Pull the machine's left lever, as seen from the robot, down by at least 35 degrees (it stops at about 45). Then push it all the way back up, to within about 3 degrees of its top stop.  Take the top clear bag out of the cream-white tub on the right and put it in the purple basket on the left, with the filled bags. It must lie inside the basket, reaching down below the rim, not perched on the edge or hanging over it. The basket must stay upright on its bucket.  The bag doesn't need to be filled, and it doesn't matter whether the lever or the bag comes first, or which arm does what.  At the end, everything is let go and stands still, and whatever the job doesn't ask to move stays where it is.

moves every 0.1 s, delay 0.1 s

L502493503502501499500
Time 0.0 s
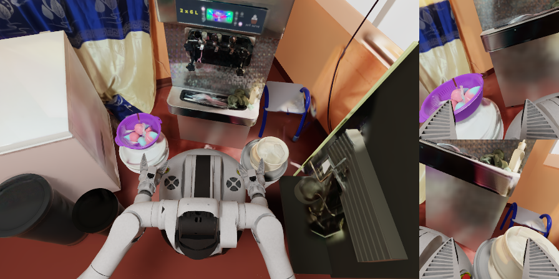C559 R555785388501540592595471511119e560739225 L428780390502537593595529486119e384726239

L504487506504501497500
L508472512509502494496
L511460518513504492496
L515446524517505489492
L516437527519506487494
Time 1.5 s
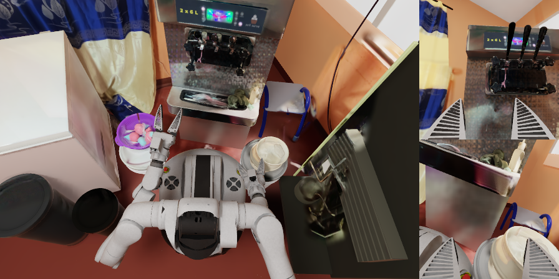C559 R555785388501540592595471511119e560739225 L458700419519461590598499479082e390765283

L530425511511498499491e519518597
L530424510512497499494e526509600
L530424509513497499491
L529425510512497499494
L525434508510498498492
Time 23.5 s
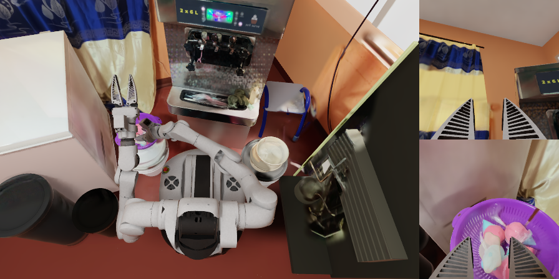C559 R393792434432564535546500589065e516744357 L412664423494442582600500507050e398774296

done
